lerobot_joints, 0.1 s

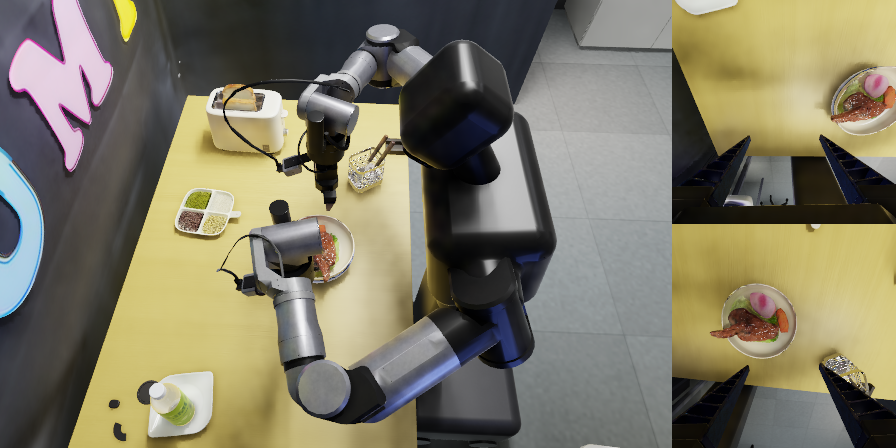R joints -53 -70 39 -130 -81 96 -30, 285 -220 206, 9 2 -100, 14 -99 -1, 101. L joints -74 48 -55 -110 82 100 13, 320 103 206, 0 0 -100, 1 -100 0, 103. Camera 228 516 1183, 2 -55 -84, -100 -5 0
{"right_j1.pos": -53.4, "right_j2.pos": -70.4, "right_j3.pos": 39.4, "right_j4.pos": -130.4, "right_j5.pos": -80.6, "right_j6.pos": 96.3, "right_j7.pos": -29.6, "right_grip.pos": 97, "left_j1.pos": -73.8, "left_j2.pos": 48.4, "left_j3.pos": -54.6, "left_j4.pos": -110.3, "left_j5.pos": 82.2, "left_j6.pos": 99.7, "left_j7.pos": 13.1, "left_grip.pos": 100}

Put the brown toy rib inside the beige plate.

{"right_j1.pos": -52.5, "right_j2.pos": -70.4, "right_j3.pos": 38.9, "right_j4.pos": -131.0, "right_j5.pos": -80.1, "right_j6.pos": 95.5, "right_j7.pos": -22.4, "right_grip.pos": 86, "left_j1.pos": -73.8, "left_j2.pos": 48.4, "left_j3.pos": -54.6, "left_j4.pos": -110.3, "left_j5.pos": 82.2, "left_j6.pos": 99.7, "left_j7.pos": 13.1, "left_grip.pos": 100}
